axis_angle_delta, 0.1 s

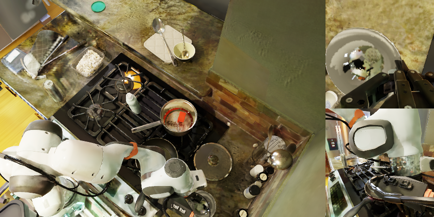R 336 -464 118, 1 -26 -96, -14 95 -26, 3. Camera 153 -486 1297, 34 30 -89, 64 -77 -1

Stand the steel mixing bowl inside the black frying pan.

position: 0.5 6.1 4.6; rotation: 0.26 -0.71 0.65 1.6; gripper: 0.0
